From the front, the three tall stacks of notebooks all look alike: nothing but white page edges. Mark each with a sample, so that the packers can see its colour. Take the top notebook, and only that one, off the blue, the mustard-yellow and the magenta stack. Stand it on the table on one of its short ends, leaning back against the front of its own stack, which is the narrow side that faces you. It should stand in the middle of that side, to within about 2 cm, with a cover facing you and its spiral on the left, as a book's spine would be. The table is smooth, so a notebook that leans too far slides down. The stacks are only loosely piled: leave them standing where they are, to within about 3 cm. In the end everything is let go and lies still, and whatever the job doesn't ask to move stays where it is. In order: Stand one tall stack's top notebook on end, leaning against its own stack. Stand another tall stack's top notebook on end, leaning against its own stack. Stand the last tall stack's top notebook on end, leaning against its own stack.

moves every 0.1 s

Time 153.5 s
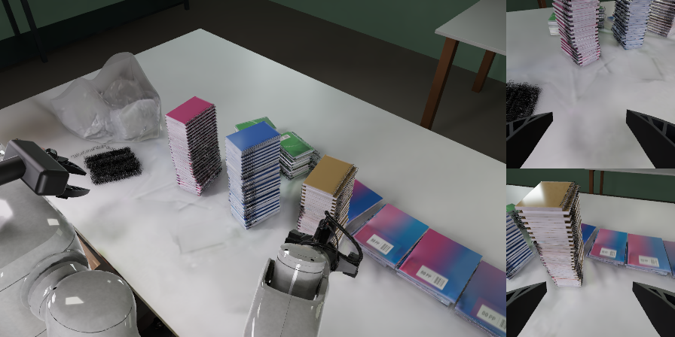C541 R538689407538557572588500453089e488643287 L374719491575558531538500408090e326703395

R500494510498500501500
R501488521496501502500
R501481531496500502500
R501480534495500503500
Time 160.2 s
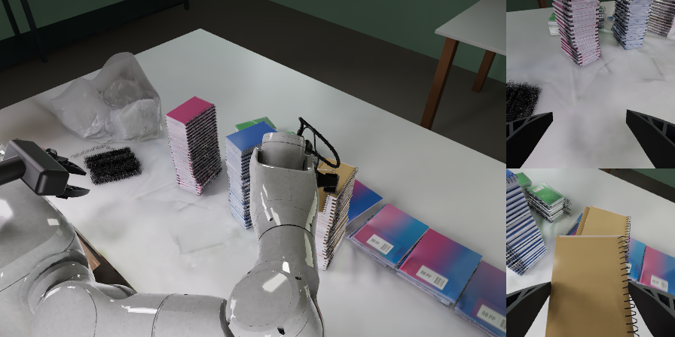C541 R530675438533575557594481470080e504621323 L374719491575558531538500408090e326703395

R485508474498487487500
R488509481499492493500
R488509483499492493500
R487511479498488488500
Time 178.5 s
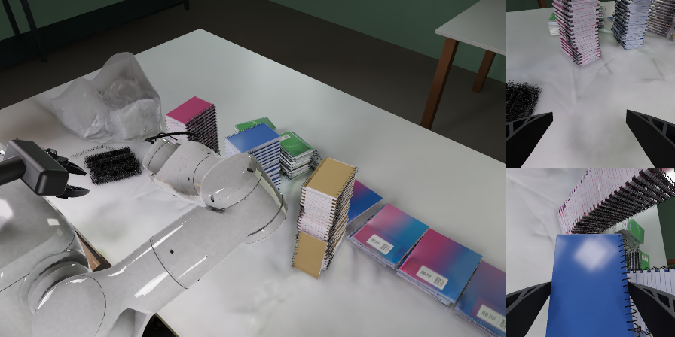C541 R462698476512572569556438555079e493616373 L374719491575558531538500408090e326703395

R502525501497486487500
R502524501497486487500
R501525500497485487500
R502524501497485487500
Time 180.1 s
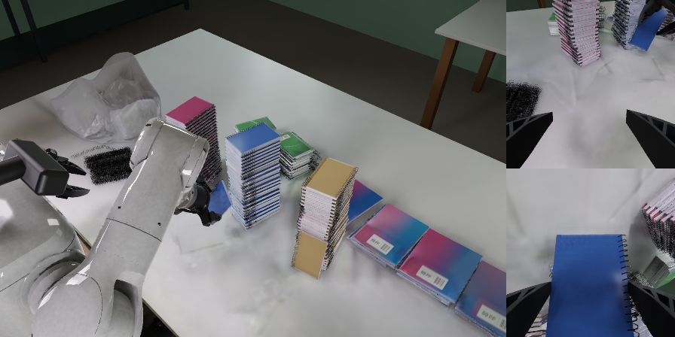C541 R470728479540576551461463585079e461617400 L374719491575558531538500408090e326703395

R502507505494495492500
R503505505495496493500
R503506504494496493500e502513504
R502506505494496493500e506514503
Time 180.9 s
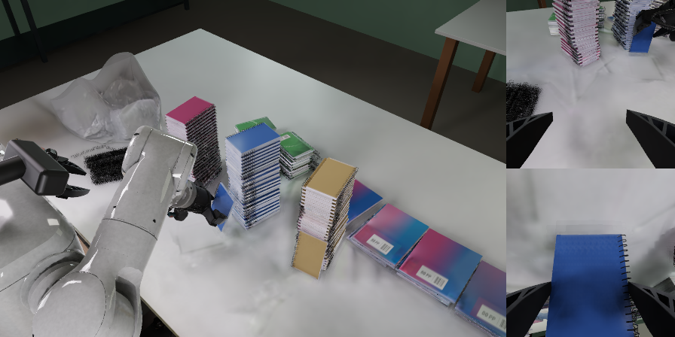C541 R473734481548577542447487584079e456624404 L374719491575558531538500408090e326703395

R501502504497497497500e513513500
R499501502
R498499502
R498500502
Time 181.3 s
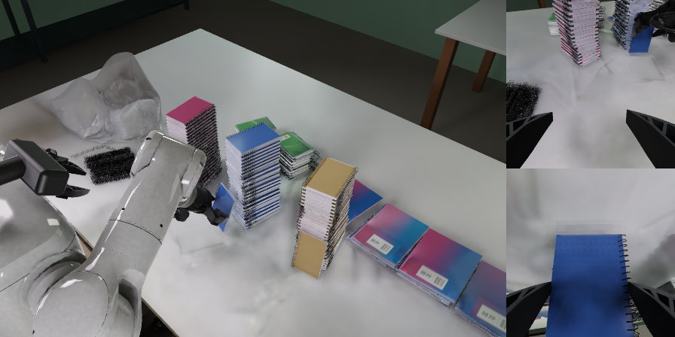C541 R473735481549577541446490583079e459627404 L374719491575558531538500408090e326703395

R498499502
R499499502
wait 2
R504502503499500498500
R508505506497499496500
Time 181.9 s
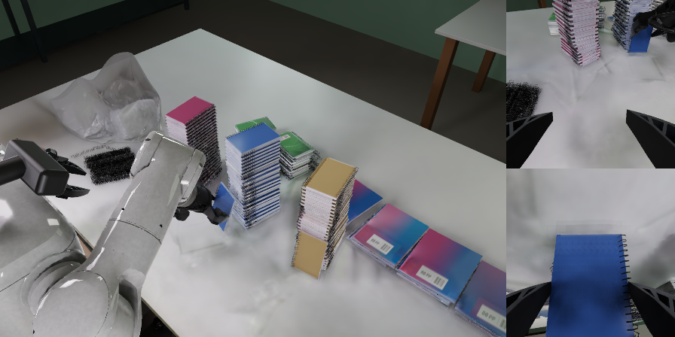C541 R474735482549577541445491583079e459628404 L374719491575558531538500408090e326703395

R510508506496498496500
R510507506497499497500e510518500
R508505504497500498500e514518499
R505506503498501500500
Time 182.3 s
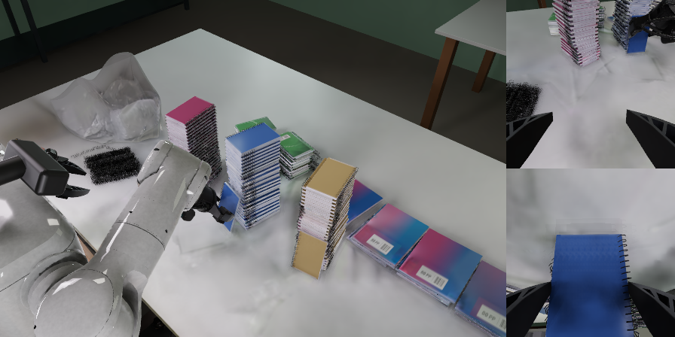C541 R477737484552576538444497583079e460634405 L374719491575558531538500408090e326703395

R504505504498500499500
R503503501
R504503501e510510498
R505504502499499499500e512513497
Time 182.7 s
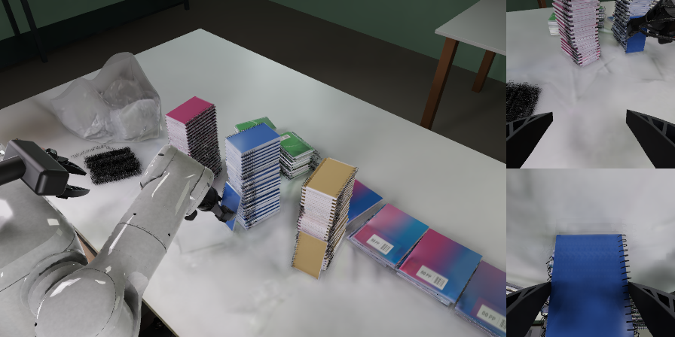C541 R479738486553576537443500582079e461637405 L374719491575558531538500408090e326703395

R503506501
R501503500500500500514
R501501500500500500511
R500501499500500500507
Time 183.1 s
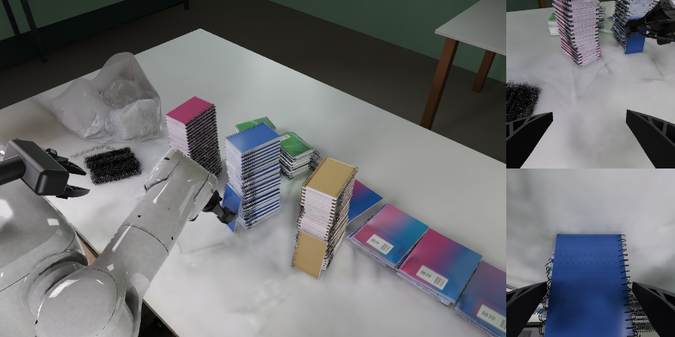C541 R479739486553576537443500582089e463638405 L374719491575558531538500408090e326703395

hold
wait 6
R495497496
R490494493
R485488485
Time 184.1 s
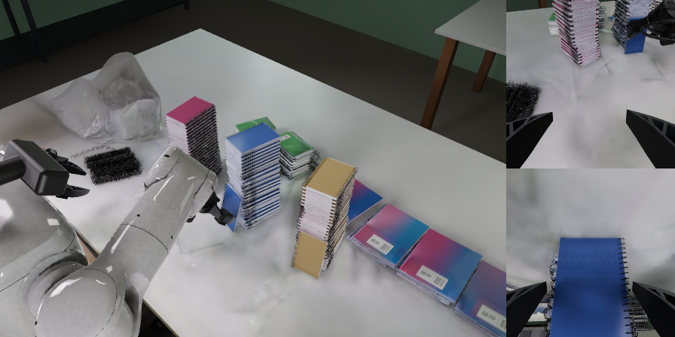C541 R477738483553576537443500582089e464636404 L374719491575558531538500408090e326703395

R484485477500499500500e513482492
R493484471501497499500e521480487
R501486468501496499500
R506486467501496498500
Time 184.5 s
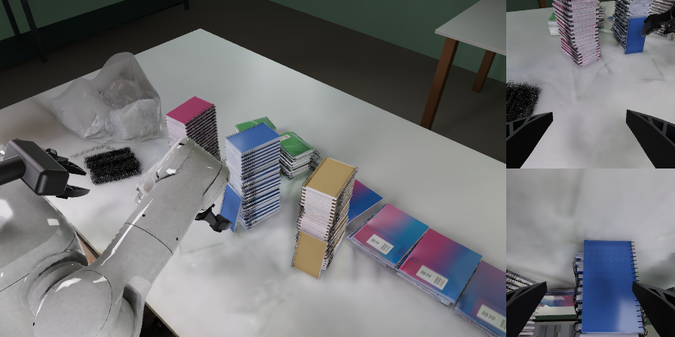C541 R475732472553574540440500580089e470628399 L374719491575558531538500408090e326703395

R507485468501495498500
R509487470501495498500
R510489474501497498500
R507491478501498499500
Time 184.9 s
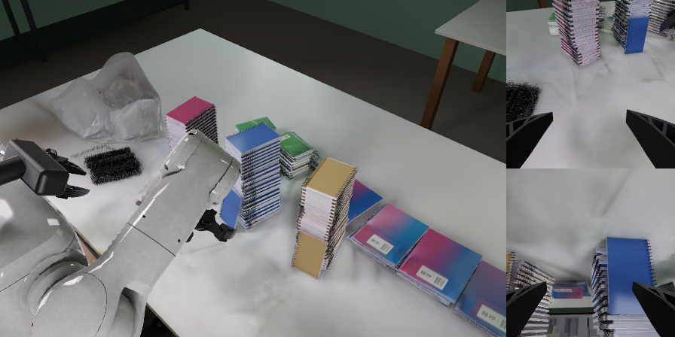C541 R478727461553572545435500576089e475620394 L374719491575558531538500408090e326703395

R504494487
R504496489500498499500
R504495490
R504495490
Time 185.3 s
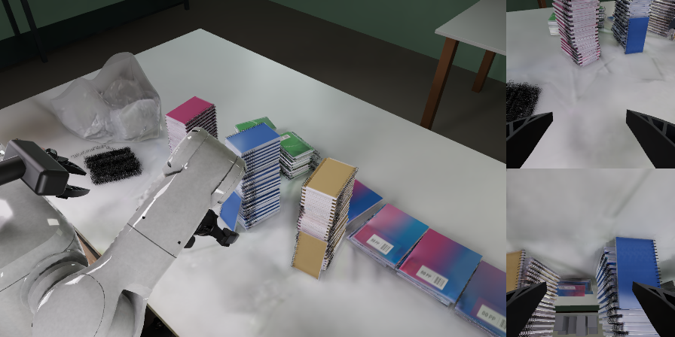C541 R480725456552572546434500575089e477616391 L374719491575558531538500408090e326703395

R503495493501499499500
R503496494
R502497493
R502497494500499500500
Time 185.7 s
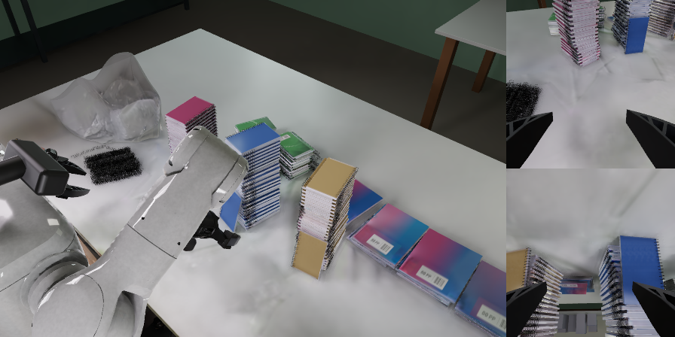C541 R480724453552571547433500574089e478615389 L374719491575558531538500408090e326703395

R502497494500498499500
R503497495
R501499498
hold
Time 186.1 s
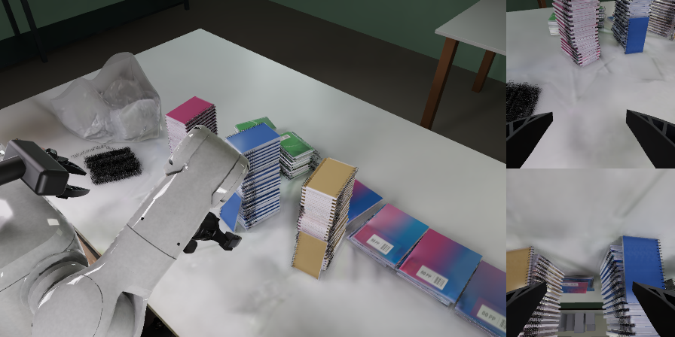C541 R481723452552571548432501573089e478613388 L374719491575558531538500408090e326703395

Re504502498
Re504502498
hold
hold
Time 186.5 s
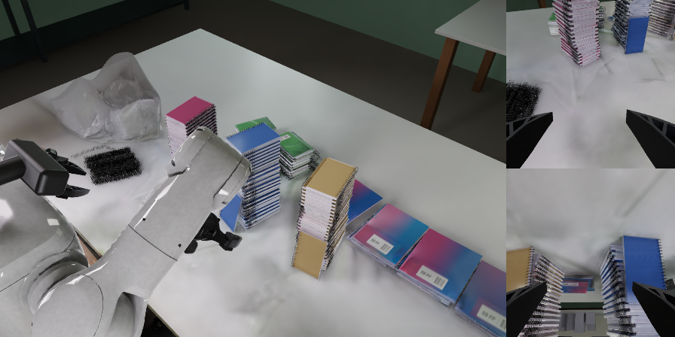C541 R481723452552571548432501573089e479614388 L374719491575558531538500408090e325703395

hold
L500499501e499500501
L502496504501500499500e498499503
L504491508503500498500e495498506
L506486513504501498500e492497510
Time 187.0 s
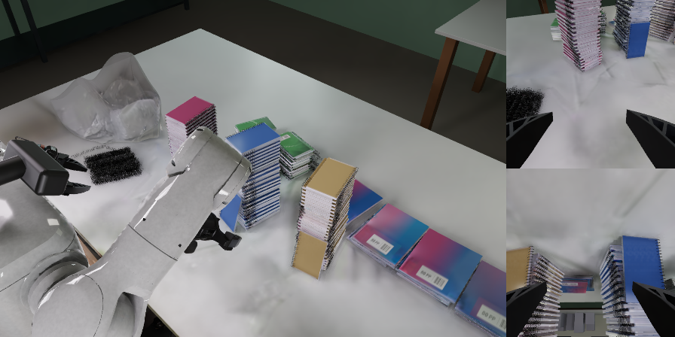C541 R481723452552571548432501573089e479614388 L375716494576555533538502408090e324702397

L508482516505501497500e489495514
L510477519505501496500e487494517
L512474520505501496500e485492520
L514470523506501495500e484490523
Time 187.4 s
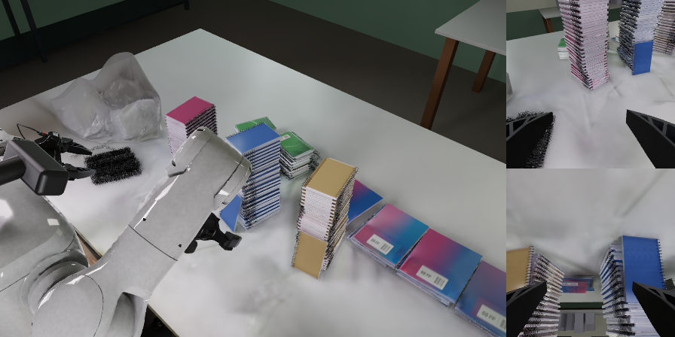C541 R481723452552571548432501573089e479614388 L379706502580547536538507408090e319700404

L516467524506502495500e483488525
L518464524506502494500e483485528
L521461524505501494500e483483530
L523460523504501494500e483480531
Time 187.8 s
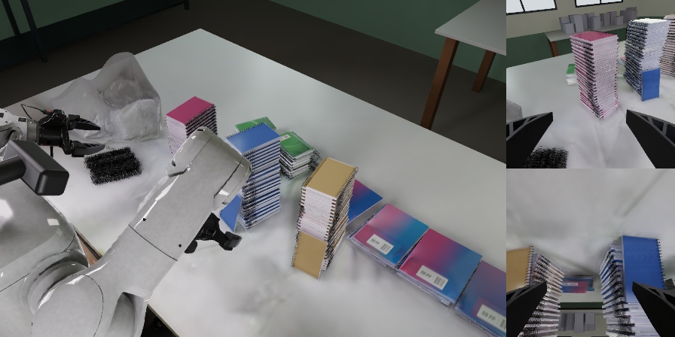C541 R481723452552571548432501573089e479614388 L387690512585536539538510408090e313694415

L525459523503501493500e484477534
L526460522502501493500e486475535
L527461521500501494500e488472536
L529462520499500495500e490469537
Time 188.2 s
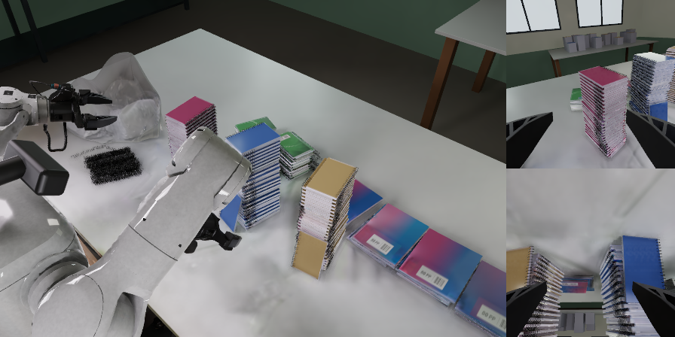C541 R481723452552571548432501573089e479614388 L398672521588525539539507408090e307683429

L531464520498500496500e492466537
L532468518496500497500e496464537
L533472517494498498500e499462536
L534476516493498499500e502461535
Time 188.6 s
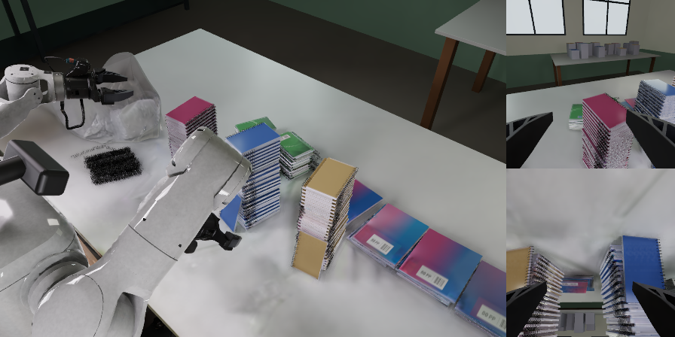C541 R481723452552571548432501573089e479614388 L410659529589522540541498409090e306669443

L535482514493498501500e506459534
L535486514492496502500e509458532
L535492510491496504500e512458530
L533498508490496506500e516458528
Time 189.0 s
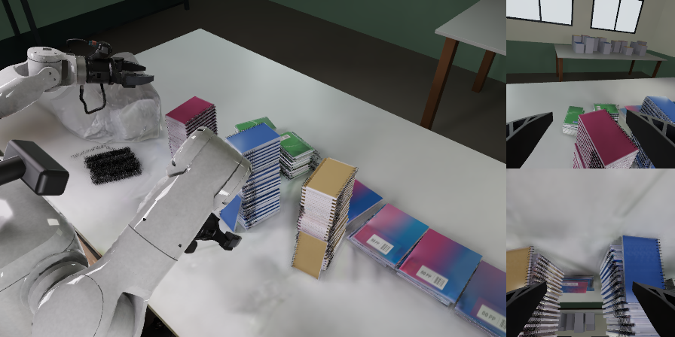C541 R481723452552571548432501573089e479614388 L424653535586529542547487413090e310653456

L532502507490495507500e519458525
L530505505491494509500e521458522
L528511502491494510500e524460520
L525514499491494511500e526461517
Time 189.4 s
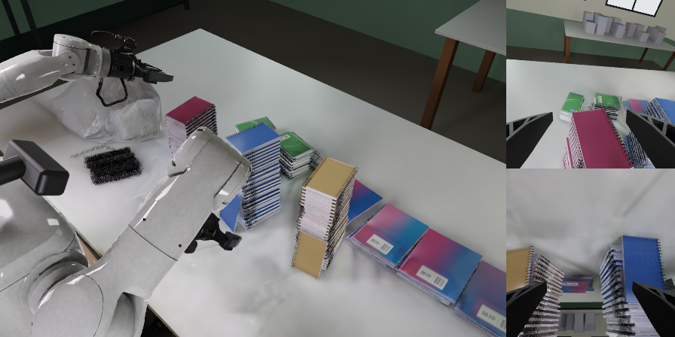C541 R481723452552571548432501573089e479614388 L435657537577546544557480420090e318637464

L521510499493493512500e527462514
L519510496494494512500e528465512
L515516494494494513500e529468509
L511518493494494513500e529470507
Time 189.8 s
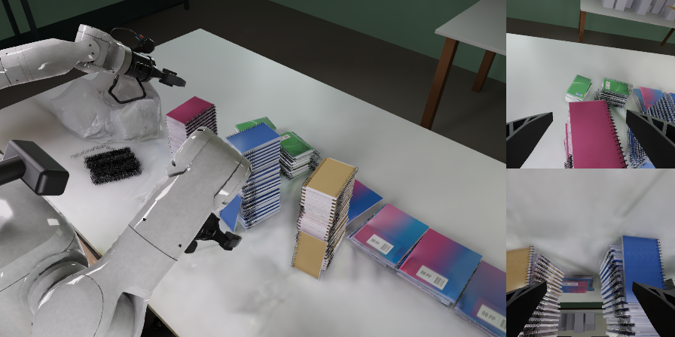C541 R481723452552571548432501573089e479614388 L442662535564562546568483429090e329623469

L509517491495494513500e529472505
L506515491496494513500e528475503
L505513490496495512500e527478502
L503513491496496512500e525481501
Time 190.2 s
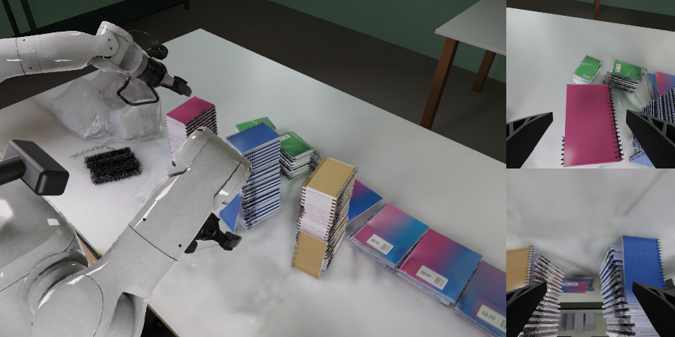C541 R481723452552571548432501573089e479614388 L444667532548575546576490436090e339613470

L501512491497496511500e523483500
L501510492498497509500e519486499
L500508493499497508500e516488498
L499506495499498506500e513491498
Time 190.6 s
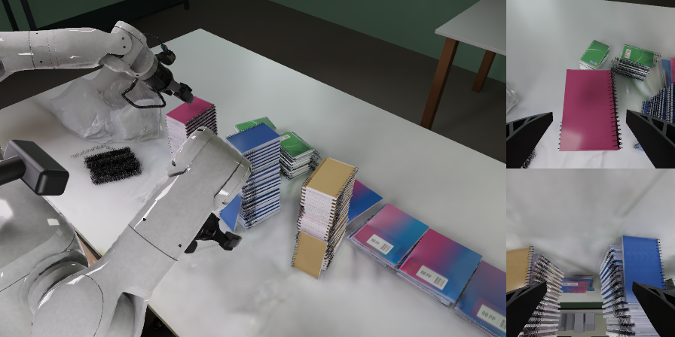C541 R481723452552571548432501573089e479614388 L444671528536581545580498440090e347608469

L500504496499499505500e509494499
L499502498500499503500e505497499
Le502499500
hold
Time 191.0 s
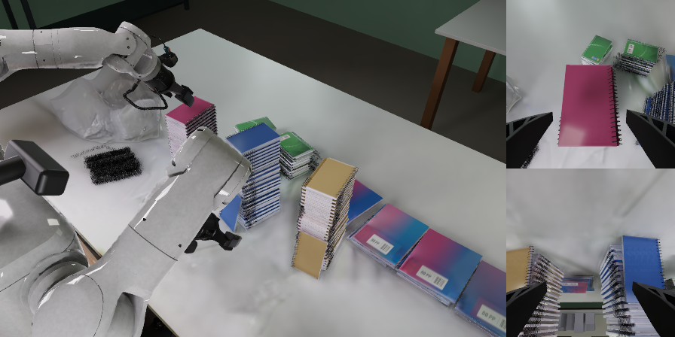C541 R481723452552571548432501573089e479614388 L444672528533583545580500441090e349607469

hold
hold
hold
L500501501500500500487
L501502502500500500487
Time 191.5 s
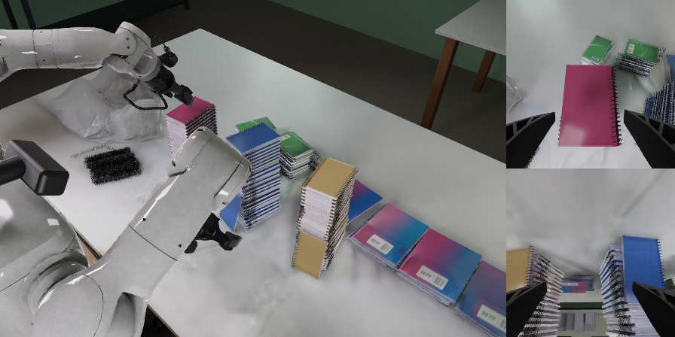C541 R481723452552571548432501573089e479614388 L444672528533583545581500441082e349607469

L501503502500500500492
L501503502500500500485
L502503502500500500486
L502504502500500500492
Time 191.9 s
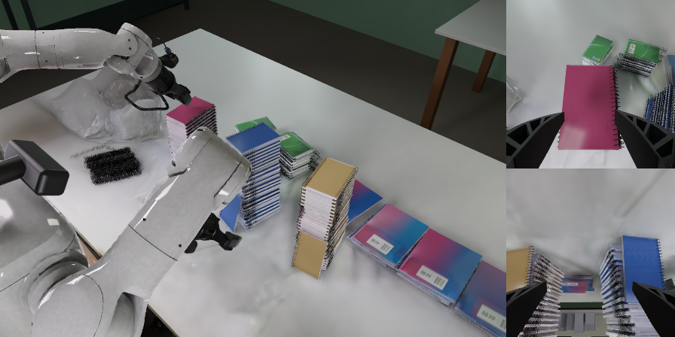C541 R481723452552571548432501573089e479614388 L444673528533583545581500441065e349607470

L501504502
L501503502
L501502502
L502502502500500500487
